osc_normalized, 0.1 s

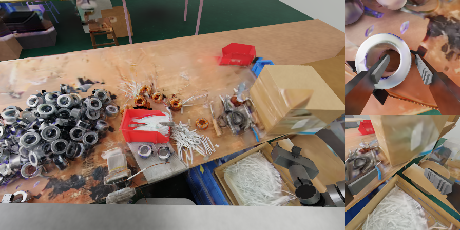R 426 -564 123, 79 -40 -48, -45 -89 0, 78. L 207 589 21, 52 2 -85, 4 -100 0, 42. Base. Camera 80 -2 809, 60 -3 -80, 1 -100 4

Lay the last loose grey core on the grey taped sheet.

[0.000, 0.000, 0.000, 0.000, 0.000, 0.000, -1.00, 0.004, -0.006, 0.003, 0.000, 0.000, 0.000, -0.07, 0.000, 0.000, 0.000]
